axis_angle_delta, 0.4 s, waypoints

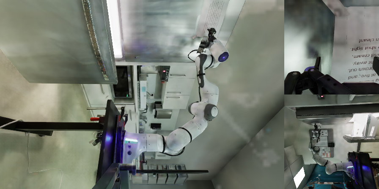R 874 125 691, 97 -26 0, 26 97 0, 87. Camera -10 835 131, 40 -92 0, 0 0 100

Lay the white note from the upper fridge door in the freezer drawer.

position: 0.8 0.5 0.3; rotation: 0.01 -0.11 0.99 1.5; gripper: 8.7
